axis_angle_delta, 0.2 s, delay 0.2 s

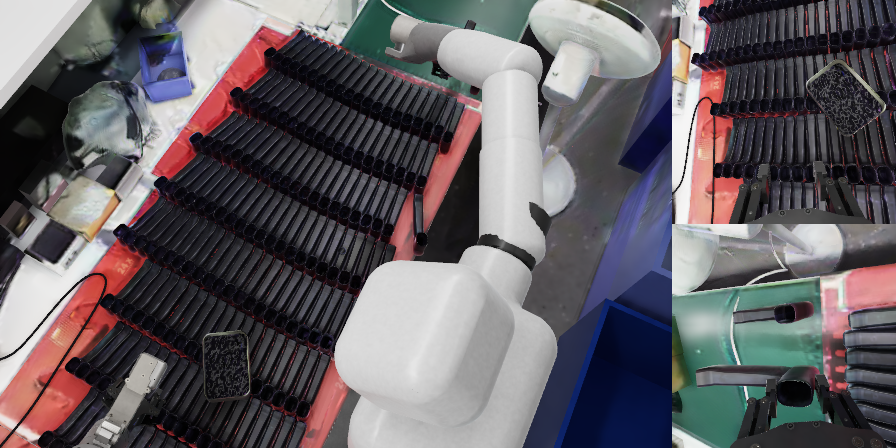R 258 -779 122, -25 -52 -82, -1 85 -53, 36. L 431 175 257, 23 -57 -79, -97 -4 -26, 42. Camera 53 208 1379, 19 -36 -91, -89 -46 0

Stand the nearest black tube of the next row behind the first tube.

right position: -2.2 -1.8 -0.8; rotation: -0.22 0.95 0.23 4.1; gripper: 0.0
left position: 0.0 0.0 0.0; gripper: 4.2
